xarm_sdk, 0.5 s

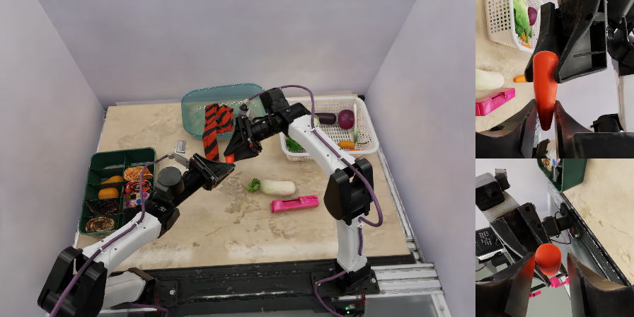R 347 24 238, -13 90 -42, 2 -42 -91, 39. L 305 30 234, 68 -73 -12, -6 -21 98, 20. Camera -97 18 961, 51 -2 -86, -5 -100 -1
right.set_servo_cartesian([346.9, 24.0, 237.9, -115.1, 2.1, 7.1])
right.set_gripper_position(386)
left.set_servo_cartesian([304.6, 30.0, 234.1, 96.7, -10.4, 41.8])
left.set_gripper_position(195)

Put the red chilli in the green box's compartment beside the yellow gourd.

right.set_servo_cartesian([347.0, 23.9, 237.8, -115.1, 2.1, 7.2])
right.set_gripper_position(390)
left.set_servo_cartesian([313.2, 97.7, 211.7, 102.3, -19.0, 32.0])
left.set_gripper_position(49)
